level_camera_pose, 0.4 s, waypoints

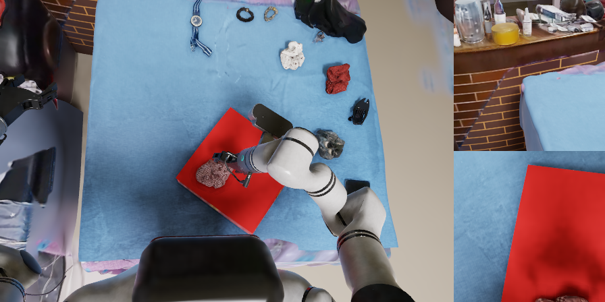R 96 755 126, -21 97 10, 89 23 -39, 62. L -339 626 269, 17 57 80, 98 2 -22, 64. Camera 861, 12 97 21, 99 -12 0
R524689281479597510589523461062 L415657317517557580598502478064

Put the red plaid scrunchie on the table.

R524699278478597510589524461063
